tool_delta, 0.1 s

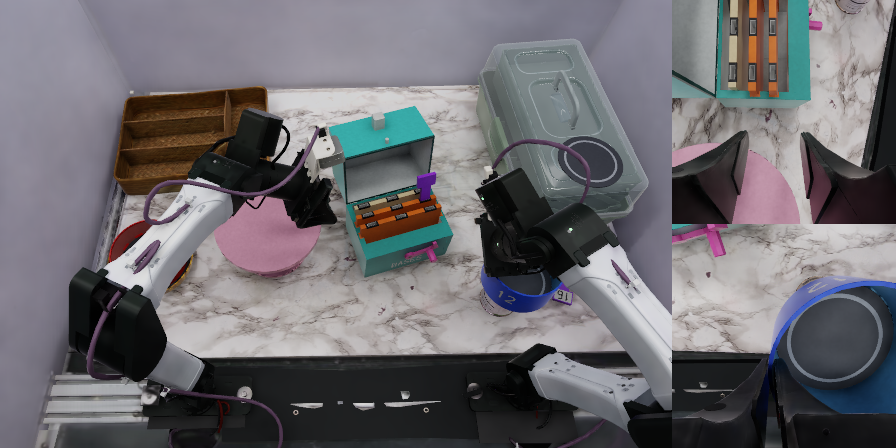R 258 757 338, -2 90 44, 100 -2 9, 4. L -21 739 445, 83 54 15, 28 -17 -94, 41. Camera 956, -1 88 48, 100 1 0

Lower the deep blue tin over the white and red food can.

R510506503498507503496 L500500500500500500501
